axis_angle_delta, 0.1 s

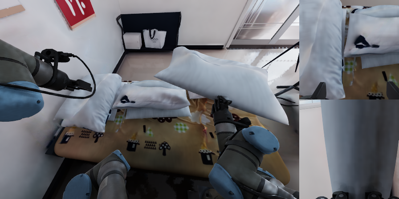R 473 -308 463, 99 -11 3, 4 8 -100, 22. L 373 375 570, 49 1 -87, 3 -100 0, 88. Camera 68 -3 907, 62 11 -78, 12 -99 -5

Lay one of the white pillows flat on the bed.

right position: 0.0 -2.3 -4.3; rotation: 0.12 0.30 -0.95 10.6; gripper: 0.0
